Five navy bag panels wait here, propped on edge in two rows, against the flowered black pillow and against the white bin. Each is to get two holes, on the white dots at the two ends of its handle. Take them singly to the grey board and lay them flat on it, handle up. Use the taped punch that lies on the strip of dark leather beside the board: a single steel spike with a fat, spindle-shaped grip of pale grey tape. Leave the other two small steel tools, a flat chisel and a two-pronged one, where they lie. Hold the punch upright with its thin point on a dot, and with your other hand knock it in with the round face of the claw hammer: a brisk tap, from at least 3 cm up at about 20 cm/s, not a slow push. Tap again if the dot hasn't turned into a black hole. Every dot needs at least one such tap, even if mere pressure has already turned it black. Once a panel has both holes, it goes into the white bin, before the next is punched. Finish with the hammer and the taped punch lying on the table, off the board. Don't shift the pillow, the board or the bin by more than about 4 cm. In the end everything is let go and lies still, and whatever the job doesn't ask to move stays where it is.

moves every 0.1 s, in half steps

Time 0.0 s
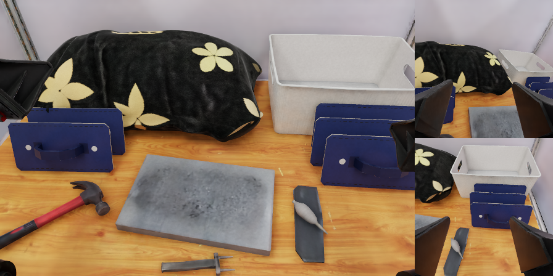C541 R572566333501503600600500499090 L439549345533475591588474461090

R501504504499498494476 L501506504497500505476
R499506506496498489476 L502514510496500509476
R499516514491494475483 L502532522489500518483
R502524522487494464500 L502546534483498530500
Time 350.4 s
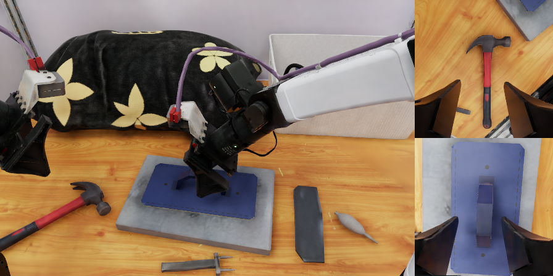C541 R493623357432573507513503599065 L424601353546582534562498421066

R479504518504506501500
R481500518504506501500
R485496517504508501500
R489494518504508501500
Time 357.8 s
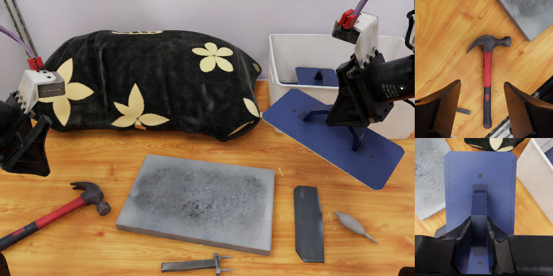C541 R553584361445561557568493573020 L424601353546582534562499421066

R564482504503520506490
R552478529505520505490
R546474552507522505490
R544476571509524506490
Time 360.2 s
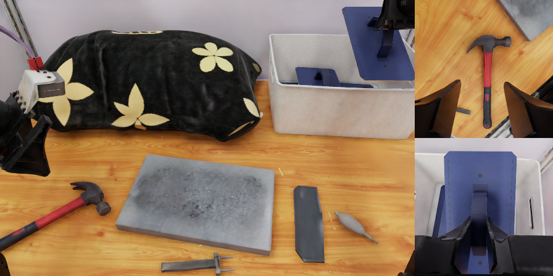C541 R598571429503543590600500497020 L424601353546582534562499421066

R526482597508518501490
R515504581502514500490
R507522568498510500490
R503552540492508501490
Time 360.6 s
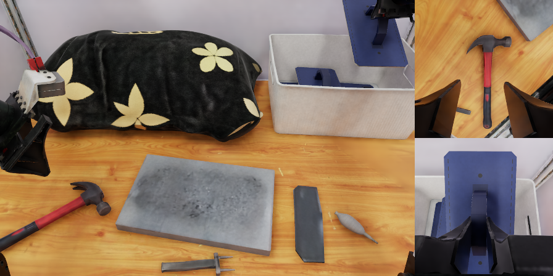C541 R601570441506541591600500494020 L424601353546582534562499421066

R502570522488508502490
R503582507486508501490
R503590506486508501490
R501606504484508499490
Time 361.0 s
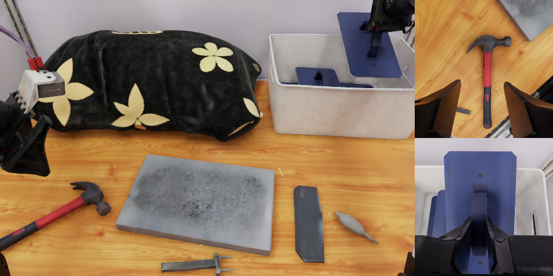C541 R601581442505549587600501494020 L424601353546582534562499421066

R501614506484508499490
R502608510479508498490
R502596510475508498490
R502560510483506497490
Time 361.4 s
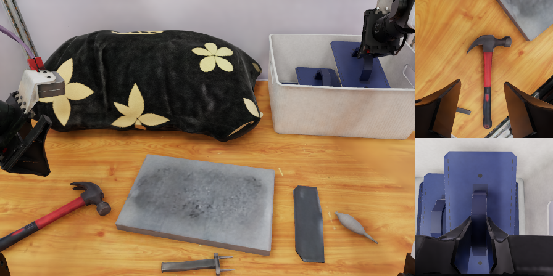C541 R601597442505558581600502493020 L424601353546582534562499421066

R501548506477506496490
R500536500473506497490
R501526504475504495490
R499542494477504496490
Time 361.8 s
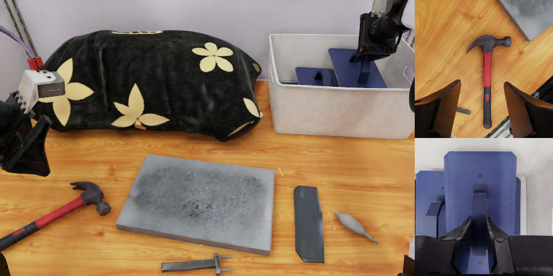C541 R601602444504566575600502492020 L424601353546582534562499421066

R497554482477504496490
R497552482479504496490
R499542492485504495490
R500534498489504494490
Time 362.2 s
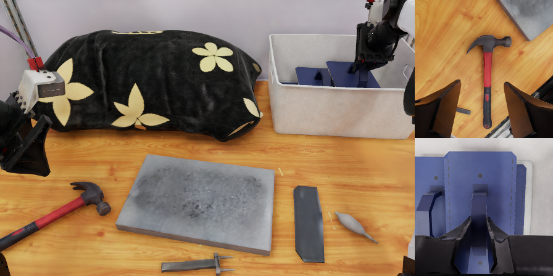C541 R601608442504573568600503492020 L424601353546582534562499421066

R500522500493504493490
R500518500497504493490
R501516504499502492490
R501518504501502492490
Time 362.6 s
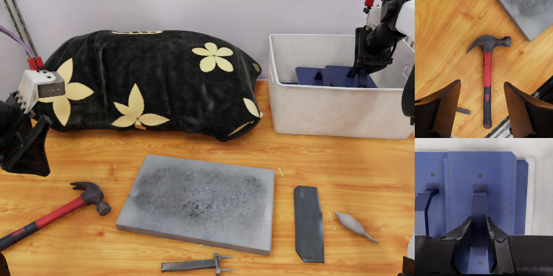C541 R601610441504574567600503491020 L424601353546582534562499421066

R499518504501502492490
R499516504501504492490
R499504506502504491490
R500498510504504491490
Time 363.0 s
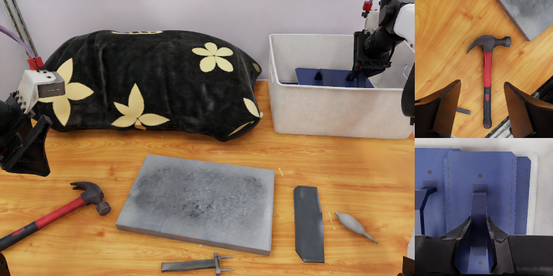C541 R601613441504575566600503491020 L424601353546582534562499421066

R501498508503504493490
R501498506503504493490
R501500504503502493490
hold
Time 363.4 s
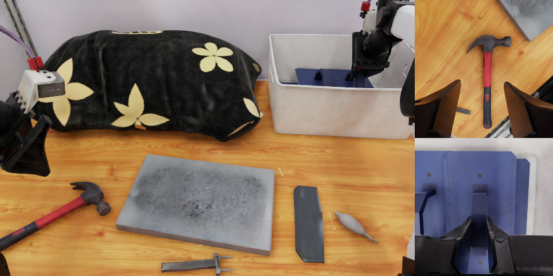C541 R601613442506574567600501491020 L424601353546582534562499421066

R502494502
R501494496
R501496494
R501496494
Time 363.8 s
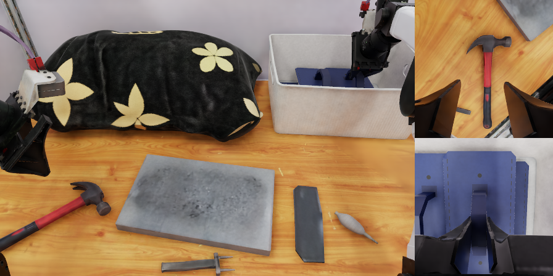C541 R601613443506574567600500491020 L424601353546582534562499421066

R501496494
R501496494
R501496494
R501496494
R501498494
R501498494
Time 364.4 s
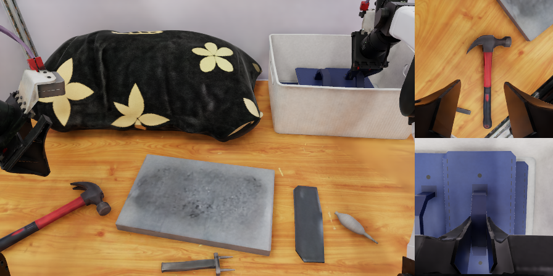C541 R601613443507574567600499490020 L424601353546582534562499421066

R501498496
R501498496
hold
hold
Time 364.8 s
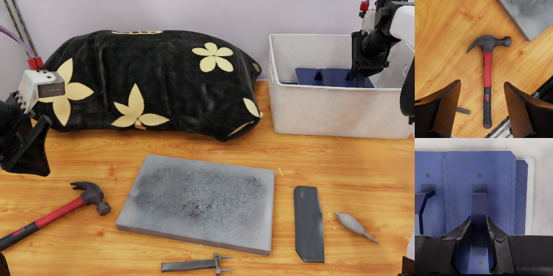C541 R601613442507574567600499491020 L424601353546582534562499421066

hold
hold
hold
hold
R496498503500500502540
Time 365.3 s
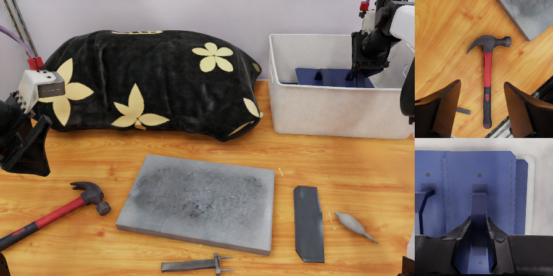C541 R601613442507574566600499491021 L424601353546582534562499421066

R496498503500500502540
R498498502500500502540
R501494508502500502510
R502492510504500499506
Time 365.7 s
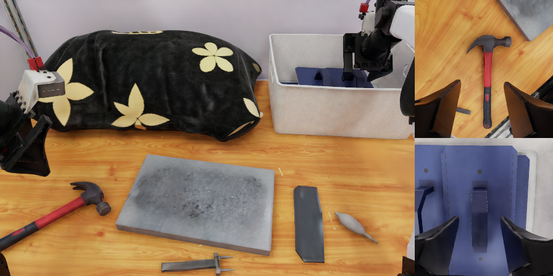C541 R600613441507576565600499491064 L424601353546582534562499421066

R500492510
R499498508
R501502508
R501502508
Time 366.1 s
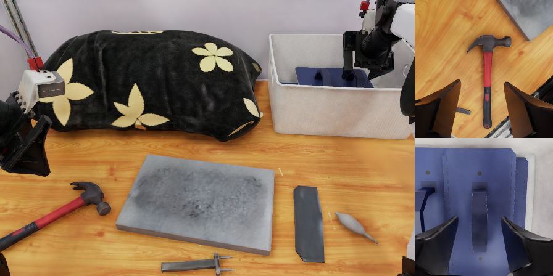C541 R601613441507575566600499491065 L424601353546582534562499421066

R500494502
R499490494
R498474478
R497458462
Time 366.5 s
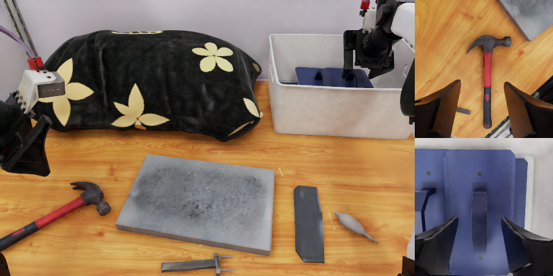C541 R601612441507575566600499491065 L424601353546582534562499421066

R494438446
R493420440
R492422434
R492438424
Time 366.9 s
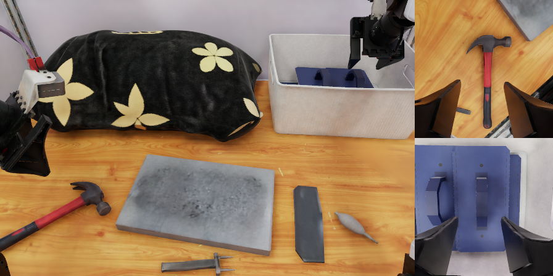C541 R599599433507573568600499491065 L424601353546582534562499421066

R492460416
R492472412494500503500
R494476412494500501500
R494474412
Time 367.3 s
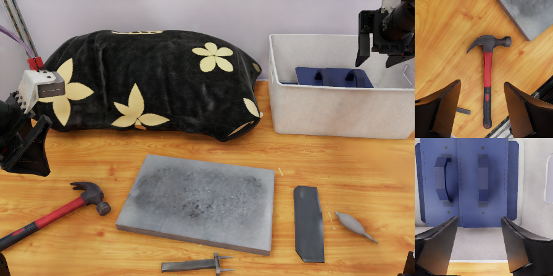C541 R597592421507573568600499490065 L424601353546582534562499421066

R492472414
R490474414
R488484413
R487494417492500501500
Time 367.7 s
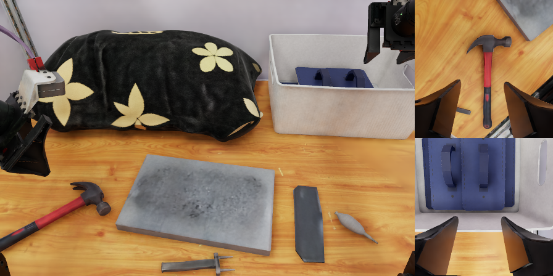C541 R595584410508571570600498490065 L424601353546582534562499421066

R487506429491500504500
R487512441491500504500
R489520449489500504500
R489524451489500504500
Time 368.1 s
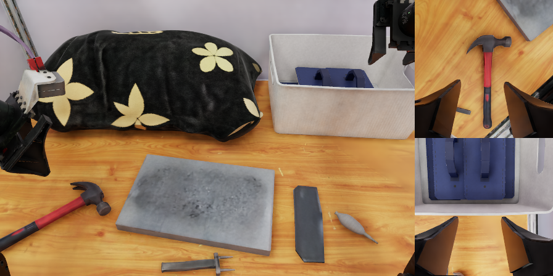C541 R594581403508571570600498490065 L424601353546582534562499421066

R488524456488500502500
R488522459490500502500
R489520465490500502500
R492522467490500502500
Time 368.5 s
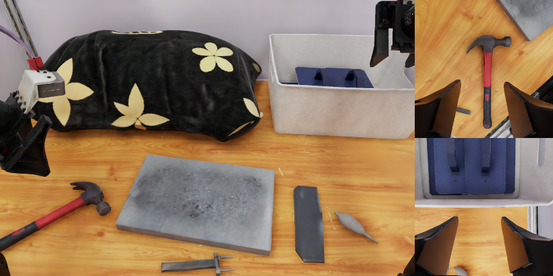C541 R593580400508571570600498490065 L424601353546582534562499421066

R492524467490500502500
R491526465489500504500
R492526469490500502500
R493524475490500502500
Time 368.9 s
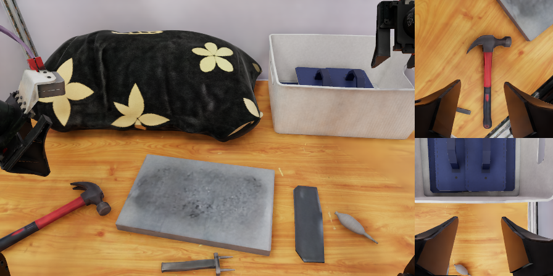C541 R593579397508571570600498490065 L424601353546582534562499421066

R494528479490500502500
R497528482490502502500
R497528484490502502500
R497528484490500502500
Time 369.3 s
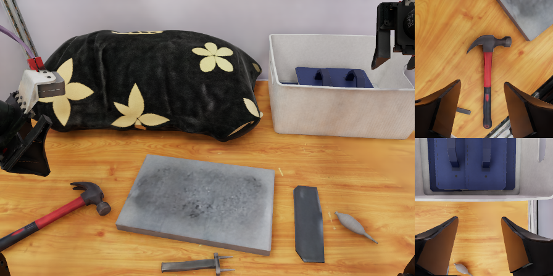C541 R592580397508572569600499490065 L424601353546582534562499421066

R495524487491500504500
R496516491494500503500
R499508494
R500504498
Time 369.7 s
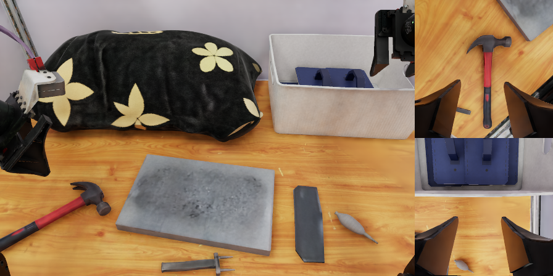C541 R592583395507574567600499491065 L424601353546582534562499421066

hold
R500496502
R498496502
R498496502
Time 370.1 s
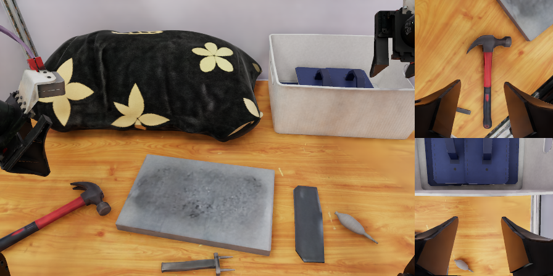C541 R592583395507574566600499491065 L424601353546582534562499421066

R498496502
R500496502
R500496502
R498496502
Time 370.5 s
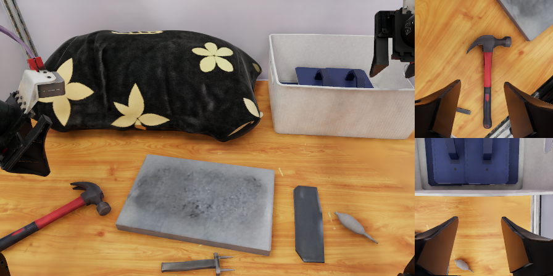C541 R592583395507574566600499490065 L424601353546582534562499421066

R498496502
R500496502
R500496502
R500496502
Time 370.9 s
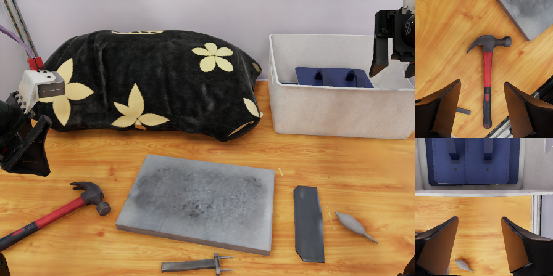C541 R592583395507574566600500491065 L424601353546582534562499421066

hold
R500496502
hold
hold
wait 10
done
